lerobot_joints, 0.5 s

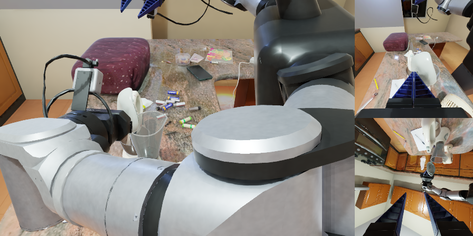R joints -80 -84 39 -93 -144 64 31, 418 -98 416, 22 84 -50, -97 12 -22, 50. L joints -76 95 -78 -95 -2 -61 10, 379 154 260, 9 -95 -31, -100 -9 1, 4. Camera 146 585 588, 17 -79 -59, -98 -21 0
{"right_j1.pos": -79.7, "right_j2.pos": -84.3, "right_j3.pos": 39.4, "right_j4.pos": -92.6, "right_j5.pos": -143.5, "right_j6.pos": 64.0, "right_j7.pos": 31.1, "right_grip.pos": 48, "left_j1.pos": -75.6, "left_j2.pos": 94.5, "left_j3.pos": -78.4, "left_j4.pos": -94.9, "left_j5.pos": -1.7, "left_j6.pos": -60.8, "left_j7.pos": 9.9, "left_grip.pos": 4}

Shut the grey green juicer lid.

{"right_j1.pos": -79.7, "right_j2.pos": -84.3, "right_j3.pos": 39.4, "right_j4.pos": -92.6, "right_j5.pos": -143.5, "right_j6.pos": 64.0, "right_j7.pos": 31.1, "right_grip.pos": 48, "left_j1.pos": -76.4, "left_j2.pos": 97.8, "left_j3.pos": -77.6, "left_j4.pos": -102.9, "left_j5.pos": -1.5, "left_j6.pos": -56.2, "left_j7.pos": 8.2, "left_grip.pos": 37}
